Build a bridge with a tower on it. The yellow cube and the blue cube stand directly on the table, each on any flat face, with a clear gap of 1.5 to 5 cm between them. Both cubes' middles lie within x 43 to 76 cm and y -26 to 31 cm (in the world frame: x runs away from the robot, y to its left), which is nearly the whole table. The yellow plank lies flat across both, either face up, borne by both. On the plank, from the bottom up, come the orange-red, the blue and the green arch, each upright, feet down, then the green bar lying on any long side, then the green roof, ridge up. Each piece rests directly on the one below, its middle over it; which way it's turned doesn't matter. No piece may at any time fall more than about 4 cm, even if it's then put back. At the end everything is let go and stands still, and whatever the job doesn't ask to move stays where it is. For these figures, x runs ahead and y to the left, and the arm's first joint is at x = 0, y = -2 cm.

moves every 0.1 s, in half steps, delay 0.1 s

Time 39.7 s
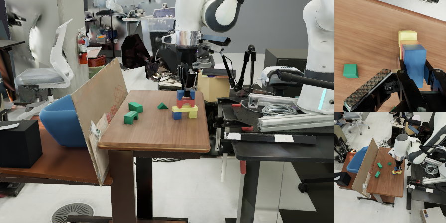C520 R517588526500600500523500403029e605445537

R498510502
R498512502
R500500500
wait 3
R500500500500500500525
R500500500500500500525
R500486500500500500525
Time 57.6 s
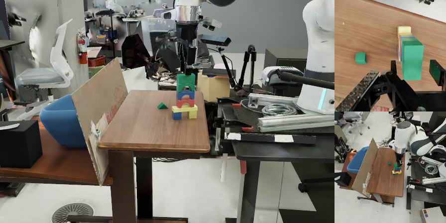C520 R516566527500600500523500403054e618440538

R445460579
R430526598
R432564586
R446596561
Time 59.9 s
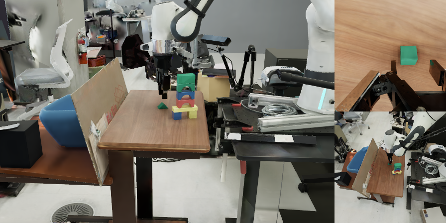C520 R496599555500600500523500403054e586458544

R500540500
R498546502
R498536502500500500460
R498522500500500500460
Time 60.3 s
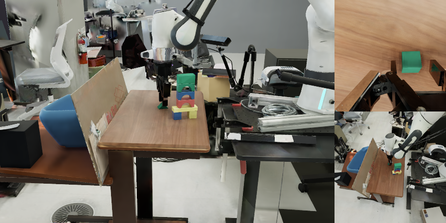C520 R497607555500600500524500403053e583462544

R500504498500500500460
R500498498500500500460
R500498500500500500469
R500498500500500500471
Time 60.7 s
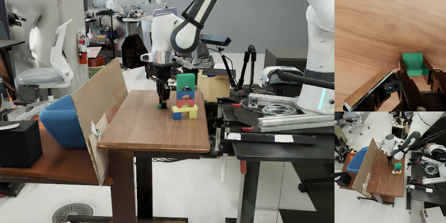C520 R496608555500600500524500403029e582463544

R502498500500500500471
R502484500500500500471
R502468500
R504428496
R508398495
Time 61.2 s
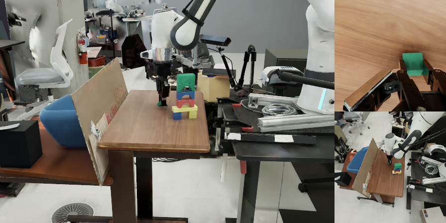C520 R496604555500600500524500403029e585460544

R521374479
R532368468
R546380447
R552390437
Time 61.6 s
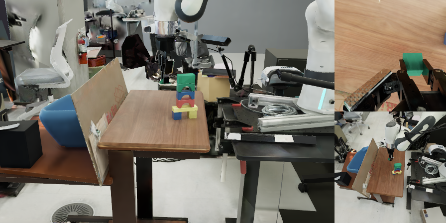C520 R500578549500600500524500403029e600449542

R563412420
R570426410
R563472422
R552508437
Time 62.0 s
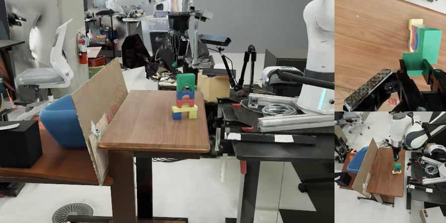C520 R512561532500600500524500403029e617440539

R524536473
R505532492
R496516506
R498506504
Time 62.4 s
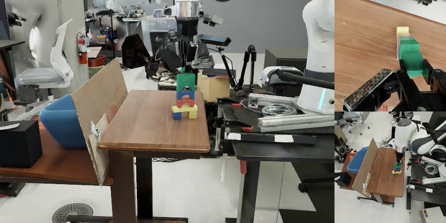C520 R517566526500600500524500403029e620439538

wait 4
R502504500
R504508500500502500490
R502512500
R498512500
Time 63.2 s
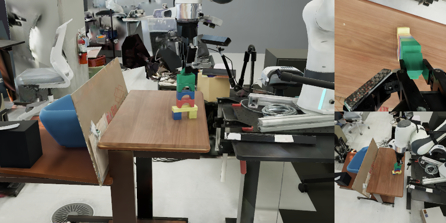C520 R517567526500600500523500403029e619440538

R498510500
R498510500
R498512500
R498514500
R500500500
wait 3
R500500500500500500525
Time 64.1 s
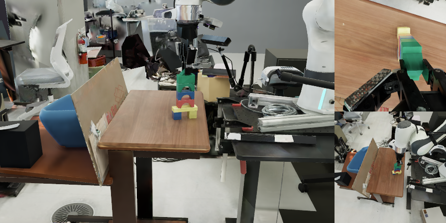C520 R517568527500600500523500403029e619440538

R500500500500500500525
R500488500500500500525
R500476500500500500518
R500452500500500500508
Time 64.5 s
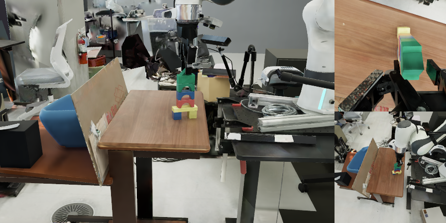C520 R517566527500600500523500403050e620440538

R500436500
R500436500
R502444500
R502466498
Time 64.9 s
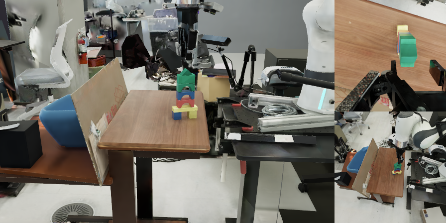C520 R517554527500600500523500403054e626438539

R500478498
R500492498
hold
hold
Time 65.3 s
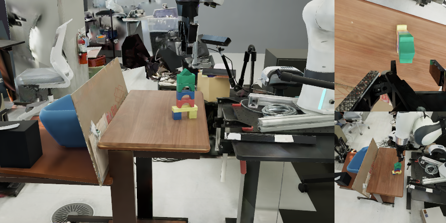C520 R517550527500600500523500403054e628438539

hold
hold
hold
hold
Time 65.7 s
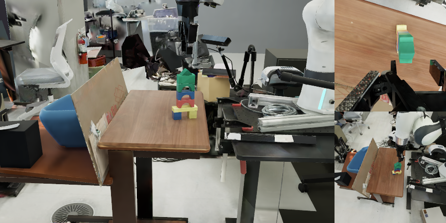C520 R517550526500600500523500403054e628438539

hold
hold
hold
hold
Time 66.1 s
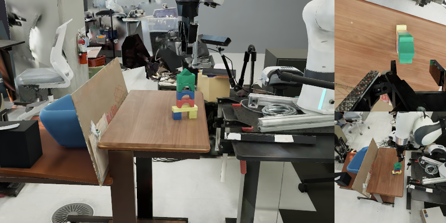C520 R517550526500600500523500403054e628438539

hold
hold
hold
hold
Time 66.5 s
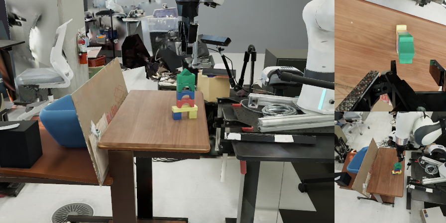C520 R517550526500600500523500403054e628438539

done
